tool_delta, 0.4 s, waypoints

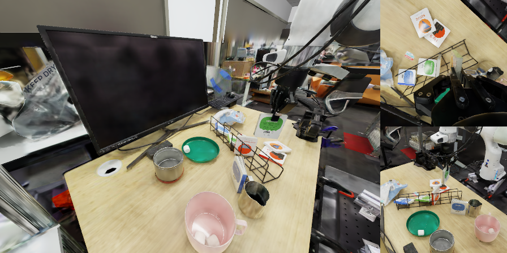R 304 208 425, 0 100 2, -15 1 -99, 13. Camera 444, 1 51 86, 100 -1 0

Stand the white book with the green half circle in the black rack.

R477502511499500502487
